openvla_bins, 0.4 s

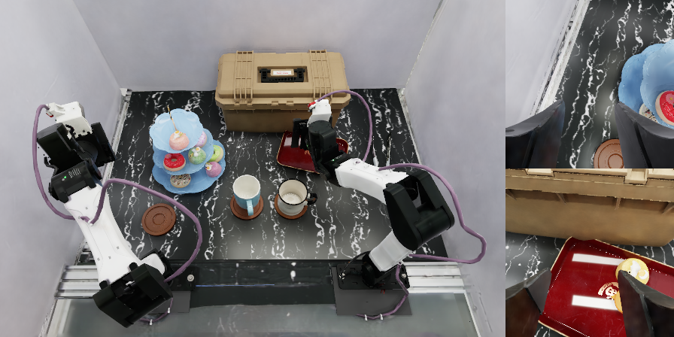R 172 -122 996, -11 -64 76, 99 -10 5, 66. L -409 -52 812, -26 -47 84, 95 -29 13, 49. Camera 947, -3 -51 -86

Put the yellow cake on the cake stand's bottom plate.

151 127 150 129 133 137 188 128 128 128 128 128 128 141
